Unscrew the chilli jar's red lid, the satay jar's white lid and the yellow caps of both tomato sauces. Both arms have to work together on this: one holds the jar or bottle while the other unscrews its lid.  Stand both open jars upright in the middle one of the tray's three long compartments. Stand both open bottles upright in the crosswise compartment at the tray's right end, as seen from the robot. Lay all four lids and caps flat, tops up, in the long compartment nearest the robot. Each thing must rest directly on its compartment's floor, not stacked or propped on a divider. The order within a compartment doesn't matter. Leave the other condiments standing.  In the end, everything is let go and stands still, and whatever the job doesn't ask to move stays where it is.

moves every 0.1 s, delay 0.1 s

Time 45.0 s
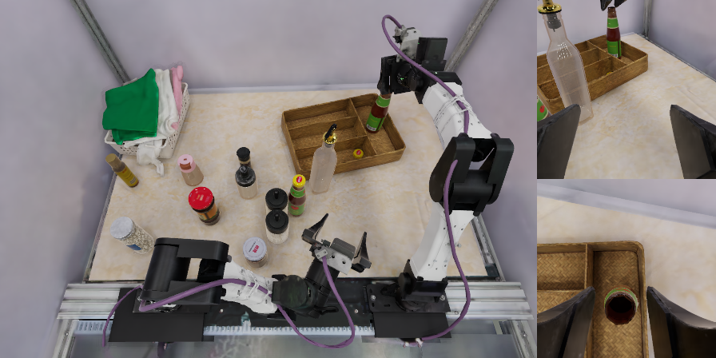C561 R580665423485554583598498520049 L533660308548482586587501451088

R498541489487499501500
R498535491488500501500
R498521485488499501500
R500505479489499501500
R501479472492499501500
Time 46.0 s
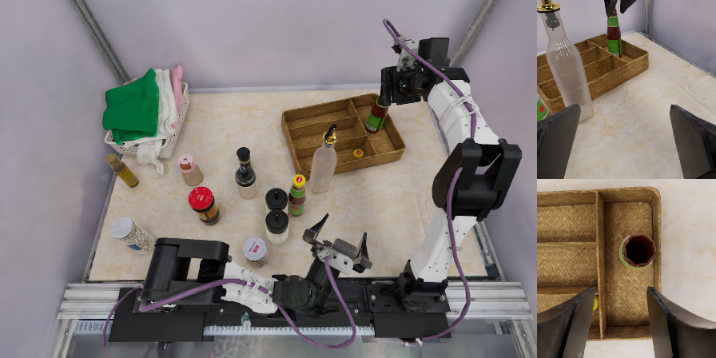C561 R577665407483570570598504521050 L533660308549483586587502451088

R450459427502488498500
R454477423498488498500
R462487423497489498505
R468489423497491497505
R468492425499491497505
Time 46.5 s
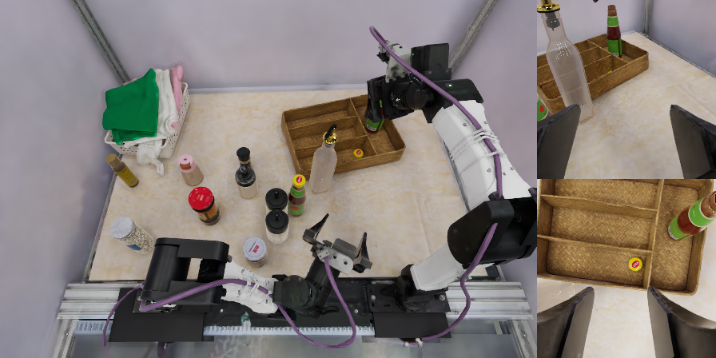C561 R557651378471569566592503538054 L533660308549483586587502451088

R467495427500492498500
R461503435501492498500
R457508442501493499500
R448514454501494500500
R442516463501494501500
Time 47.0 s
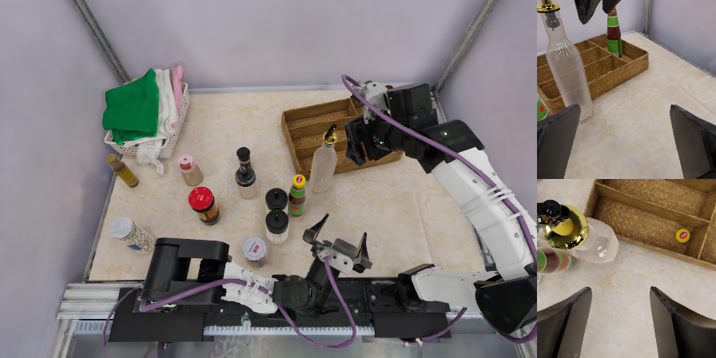C561 R541653352462571559585501553055 L533660308549483586587502451088

R438515474502496501505
R437512481503497502505
R447510486502497501500
R458512487501496500500
R477507495
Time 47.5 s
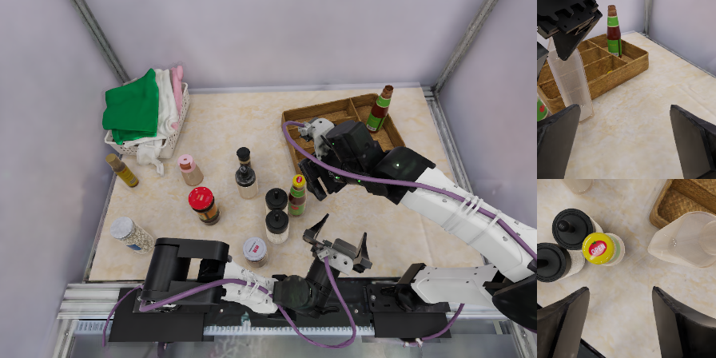C561 R517662337454574549574501567059 L533660308549483586587502451088

R489500501502502502500
R496495506503504502500
R498494507503504502500
R498494507503504502500
R498494506503504502500
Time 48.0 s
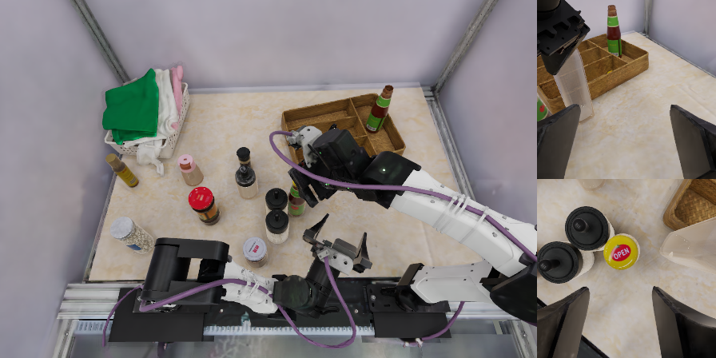C561 R514664335454575548573501568059 L533660308549483586587502451088

R498495506503503502500
R498496504502502501500
R498497502
R499498500
R499498500
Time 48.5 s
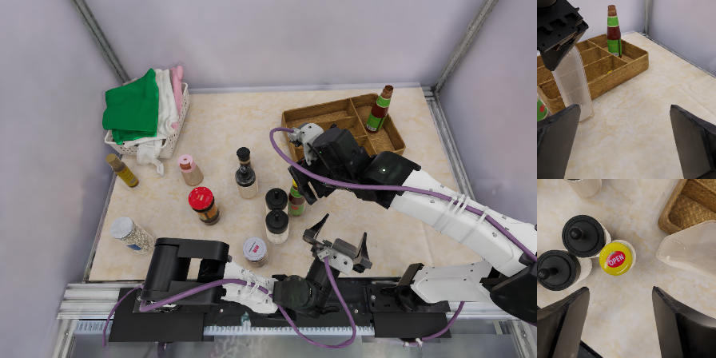C561 R514663337455573551575500566059 L533660308549483586587502451088

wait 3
R499498500
R499498500
R499498500
R499498500
R499497500
R496502503
R492507507
R487514511500499500493
R483517514500499501493
